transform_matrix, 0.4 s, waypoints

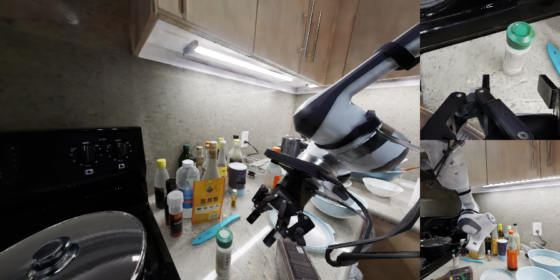R 531 144 119, 17 72 -67, 96 -26 -3, 59. Camera 378 394 393, 81 -54 -21, -55 -84 3
matrix: 0.198 0.965 0.172 0.531 0.640 -0.260 0.723 0.144 0.743 -0.033 -0.669 0.119; gripper: 0.059

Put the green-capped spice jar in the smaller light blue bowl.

matrix: 0.160 0.966 0.201 0.547 0.602 -0.257 0.756 0.165 0.782 -0.001 -0.623 0.116; gripper: 0.060
